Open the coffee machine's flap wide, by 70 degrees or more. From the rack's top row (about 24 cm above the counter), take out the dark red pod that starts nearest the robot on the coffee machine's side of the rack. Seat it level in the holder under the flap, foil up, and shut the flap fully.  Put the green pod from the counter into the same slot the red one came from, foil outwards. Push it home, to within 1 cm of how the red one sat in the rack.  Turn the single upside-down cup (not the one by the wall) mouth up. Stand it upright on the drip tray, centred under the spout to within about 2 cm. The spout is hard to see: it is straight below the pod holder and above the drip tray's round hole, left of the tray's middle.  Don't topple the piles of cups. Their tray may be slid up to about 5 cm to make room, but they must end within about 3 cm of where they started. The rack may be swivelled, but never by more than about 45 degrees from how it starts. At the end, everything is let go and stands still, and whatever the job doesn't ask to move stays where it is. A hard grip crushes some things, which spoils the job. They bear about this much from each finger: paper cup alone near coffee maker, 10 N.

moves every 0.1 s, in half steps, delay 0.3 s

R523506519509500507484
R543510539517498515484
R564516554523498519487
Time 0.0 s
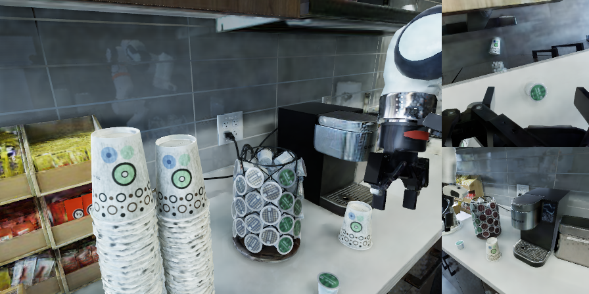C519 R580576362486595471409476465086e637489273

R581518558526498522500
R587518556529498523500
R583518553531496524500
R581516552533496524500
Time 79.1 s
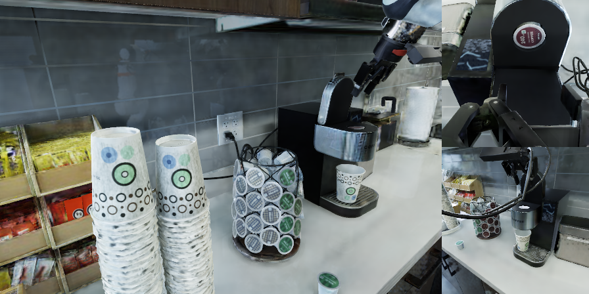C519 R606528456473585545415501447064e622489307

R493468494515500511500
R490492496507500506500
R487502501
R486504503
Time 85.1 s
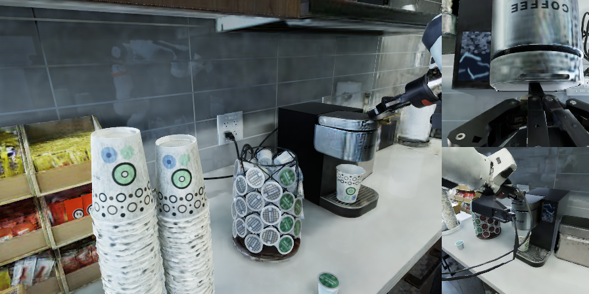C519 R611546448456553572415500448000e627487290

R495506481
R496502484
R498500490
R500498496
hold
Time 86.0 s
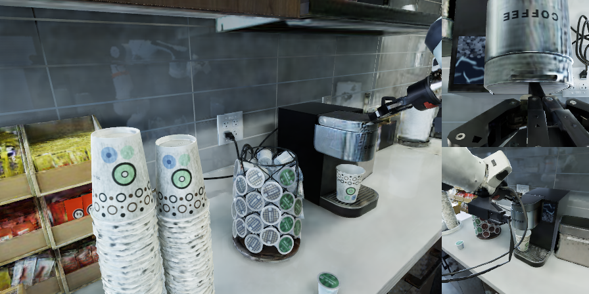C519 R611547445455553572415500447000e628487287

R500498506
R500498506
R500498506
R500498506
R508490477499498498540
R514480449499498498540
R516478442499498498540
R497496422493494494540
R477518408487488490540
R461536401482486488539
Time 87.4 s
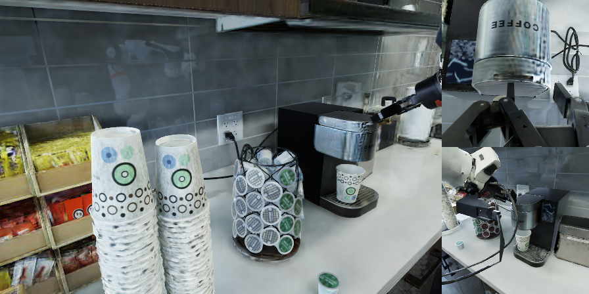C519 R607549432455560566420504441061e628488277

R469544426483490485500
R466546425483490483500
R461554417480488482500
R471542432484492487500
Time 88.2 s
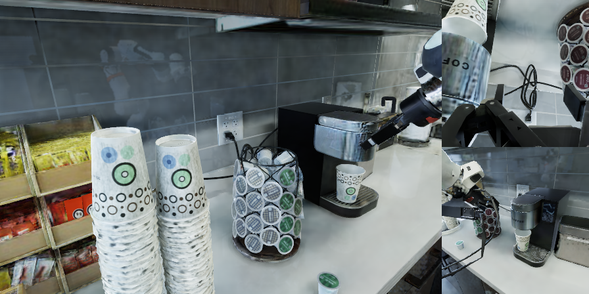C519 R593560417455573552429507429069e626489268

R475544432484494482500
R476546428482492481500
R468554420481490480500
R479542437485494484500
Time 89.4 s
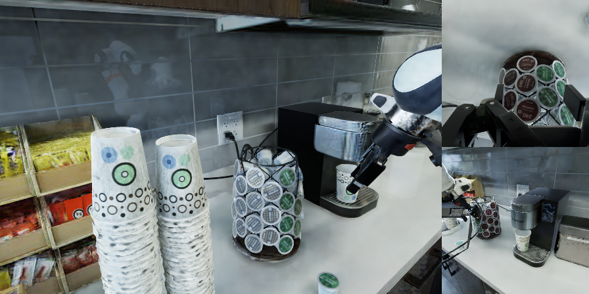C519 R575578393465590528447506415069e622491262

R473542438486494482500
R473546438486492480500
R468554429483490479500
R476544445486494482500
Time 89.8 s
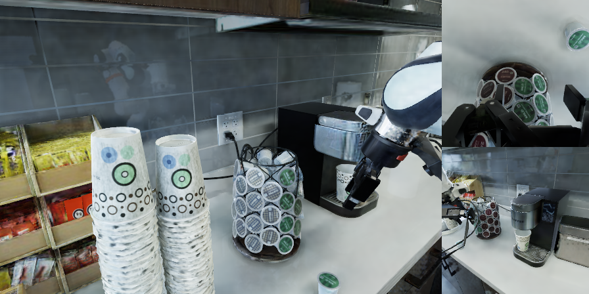C519 R569584385471594520453504412069e622491262

R477552447486496482500
R478560449486496482500
R476566445486496480500
R482556455489498483500
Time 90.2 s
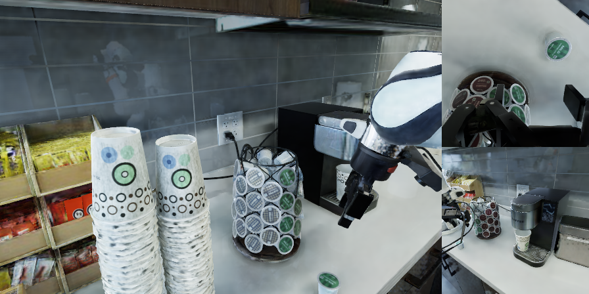C519 R563589377476596513460502409069e621491263

R488554464492500484500
R494550474495502487500
R498548479496504489500
R500546483498504490500
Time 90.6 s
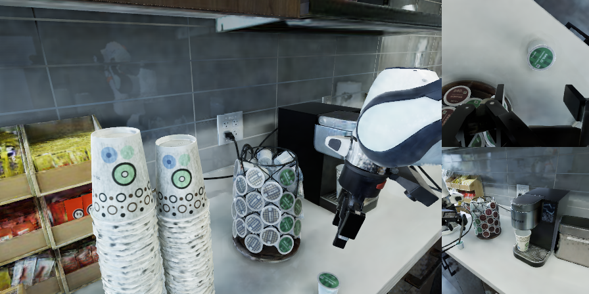C519 R558598369483598506464499407069e619490266

R501540487499506492500
R503534490501506491500
R503530492502506493500
R503528492502504493500
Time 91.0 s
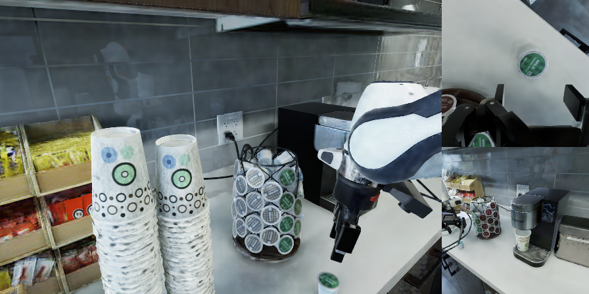C519 R556603367485599504464498407069e618490268

R503528492502504493500
R503528490502504493500
R504522494502506493500
R507518495502506493500
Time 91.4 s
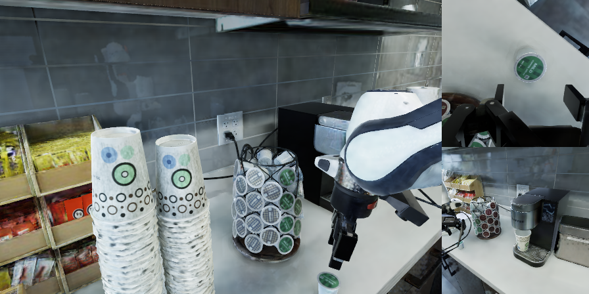C519 R556605366486599504464498407069e617489270

R507512497502506493500
R510510498502504495500
R508508499502504495500
R508508499502504495500
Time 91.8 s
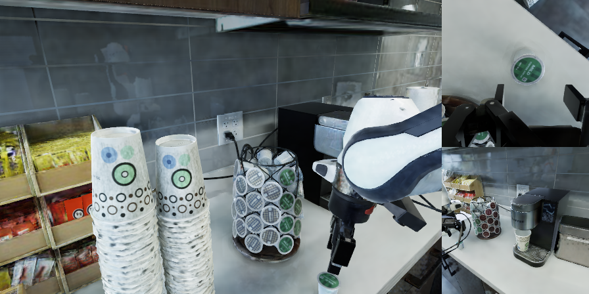C519 R555607365487599503464498407069e617489271

R508508499500504496500
R508506499
R507504502
R506502504
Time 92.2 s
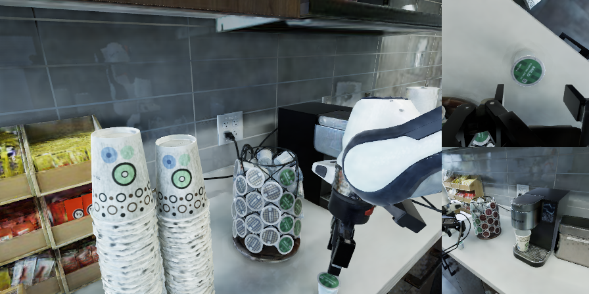C519 R555608365488599504463499407069e616489271

R504500505
R501498504
hold
hold
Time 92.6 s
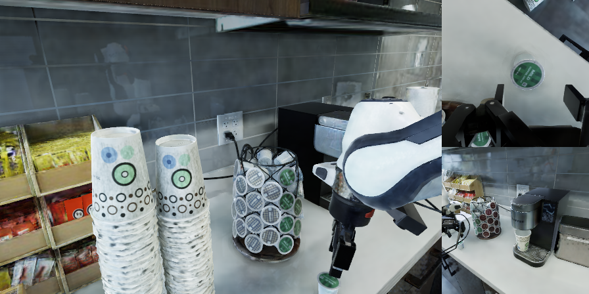C519 R556608365489599504462500407069e616489271

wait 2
R496516501
R494534502
R493550503
R494558500
R496550500
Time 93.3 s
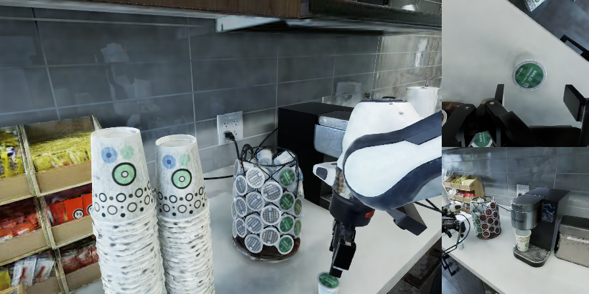C519 R556610366489599505462500407069e615489273

R497544499
R498536501
R500530500
R500524500
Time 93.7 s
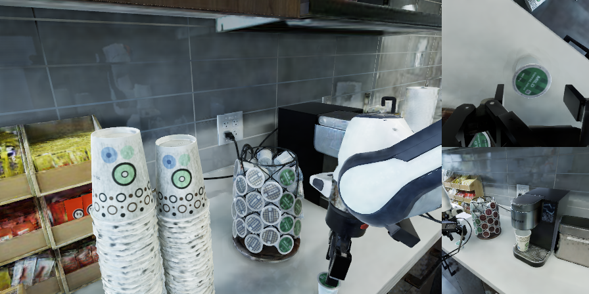C519 R555616366489599504463500407069e614488277

R501522497
R501522497
R501524497
R502522499
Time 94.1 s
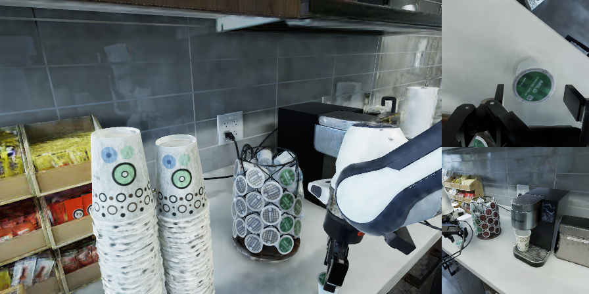C519 R554619366489599504463499407069e613488281

R504518499
R504512499
R504508499
R504504499
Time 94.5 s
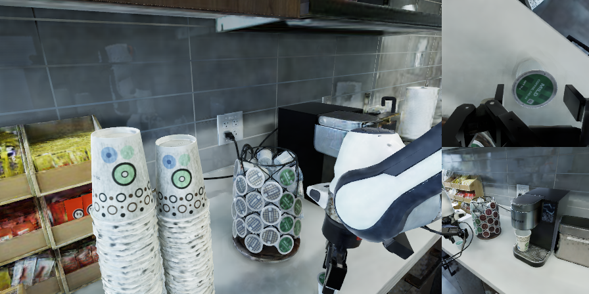C519 R554622366489599504463499407069e612488284

R504504499
R504504499
R504504499
R503502497
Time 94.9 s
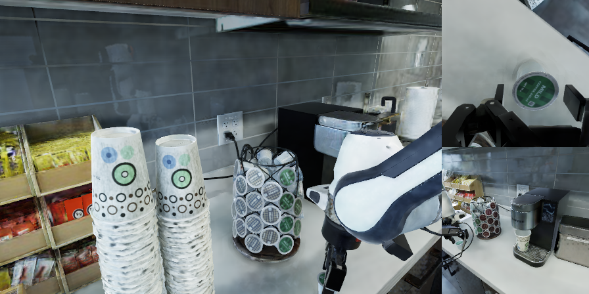C519 R554622366489599504463499407069e612488285

hold
hold
hold
hold
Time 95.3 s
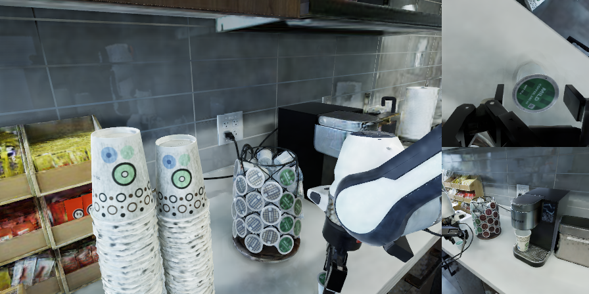C519 R555623366489599504462499407069e612488285

R500498500502500499471
R500498500502500499471
R500498500500500500474
R502498499500500500483
R502498499500500500492
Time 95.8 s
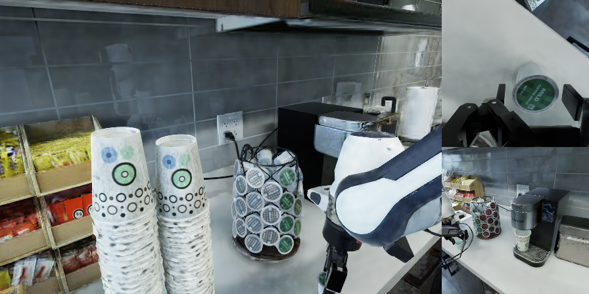C519 R554623366489599504462500407056e612488285

R502500499500500500492
R502500499500500500492
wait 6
R502472499
R502446499
R506416510504500509490
R508394520506498521490
R511392532510496535490
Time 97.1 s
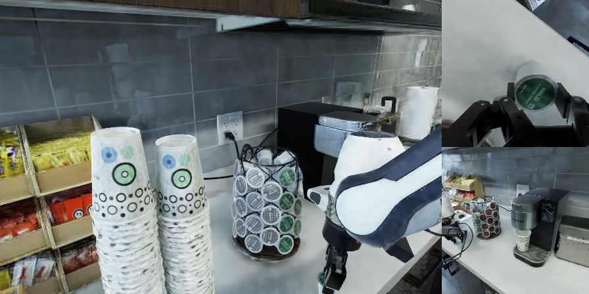C519 R555622366489599505462500407047e613488282

R514402535513494544490
R520418535515494548490
R522430534515492550490
R520434539518492551490
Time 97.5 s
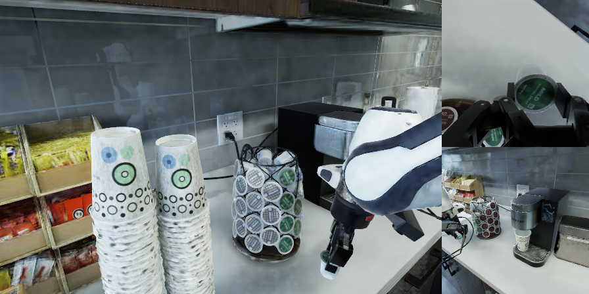C519 R557608372478597511461501408047e618489273

R519434542519494553490
R518432545519494553490
R517432547521494552490
R517430547521494552490
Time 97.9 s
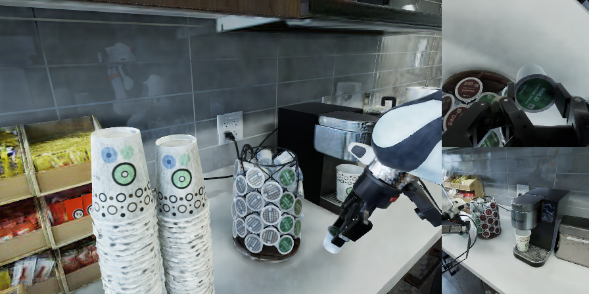C519 R562598379455587517463499407047e627489269

R514430546521494552490
R512426547519492553490
R512422551519492555490
R512416558521492554490
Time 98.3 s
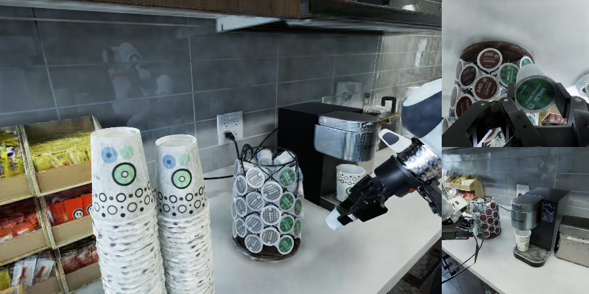C519 R568589387433570525464499407047e635490269

R515416565521494554490
R510418569523494553490
R505424573522496551490
R483442571520496544490
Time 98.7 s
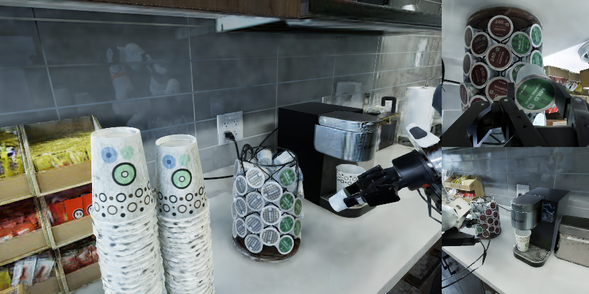C519 R571580391419551528466498406047e640491271

R468458566516498535490
R457474560513498527490
R463484549509498518490
R470488544510498513490
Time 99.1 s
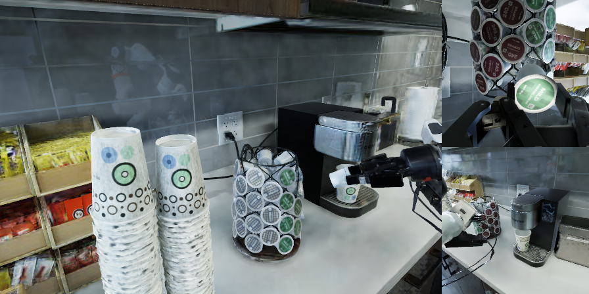C519 R570569398408525531468498405047e642490277

R475490540508500510490
R479488539508500510490
R480488536508502510490
R479488534508502510490
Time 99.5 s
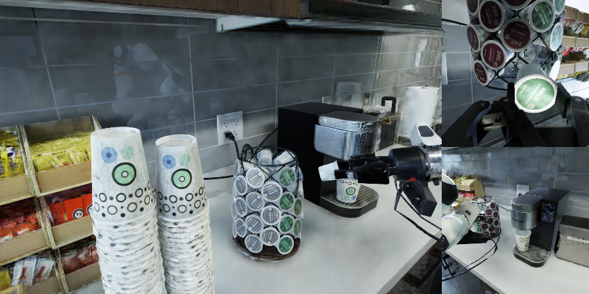C519 R565569400407519530469498405047e640489283

R481490533507502508490
R481490533507500508490
R485490532507500506490
R489492532507500506490
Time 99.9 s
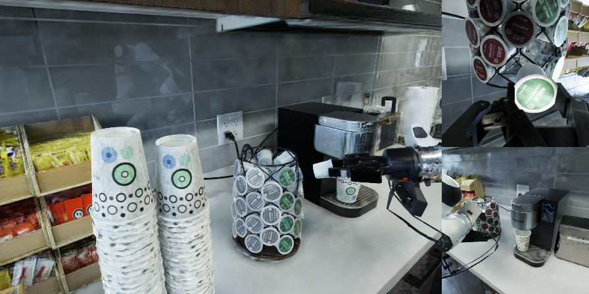C519 R562568401406516531469498405047e639488285

R495494530506502504490
R496494527506502504490
R498494527505502502490
R498492527505502502490
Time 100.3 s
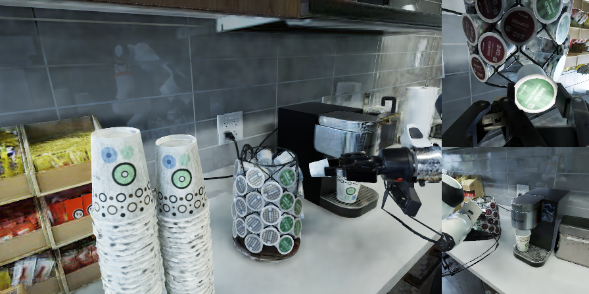C519 R561568402406514530469498405047e638488287

R498494522
R498498516
R499502509
hold
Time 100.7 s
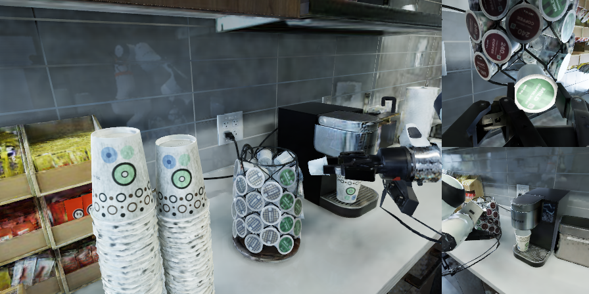C519 R561567404406513531468499405047e637488288

hold
hold
R500496496
R500496496
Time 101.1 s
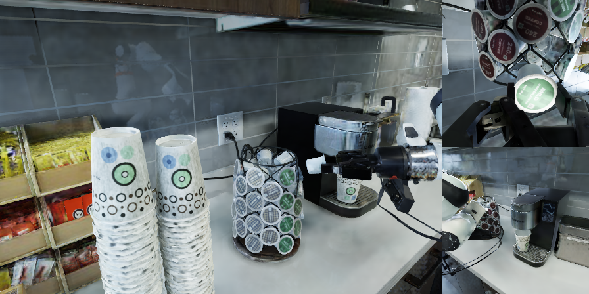C519 R560567406406513531468500405047e636488290

R500496496
R500496496
R500496496
R500496496
R500496496
R500498496
hold
R500502496
R500504496
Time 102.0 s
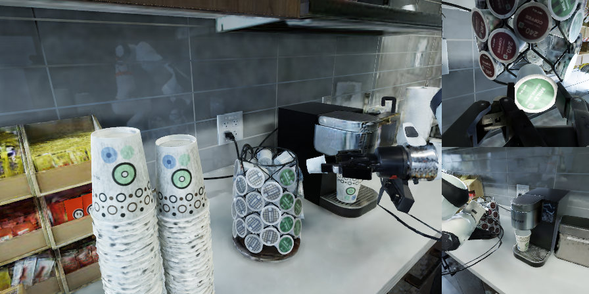C519 R560567406406513531468500405047e637488290

R500504496
hold
hold
hold
hold
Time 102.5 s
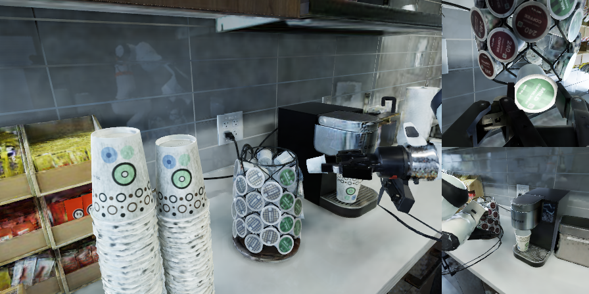C519 R560567405406512531468500405047e637488290

hold
R491504506
R481506507
R474508510
R467514513
R465518516
R466520518
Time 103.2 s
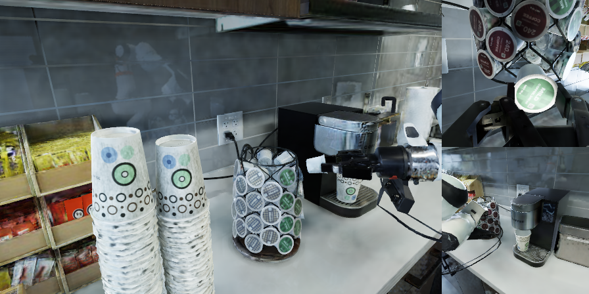C519 R559566405406511532468499405047e636488290

R468520521
R469518525
R472516526
R472516528
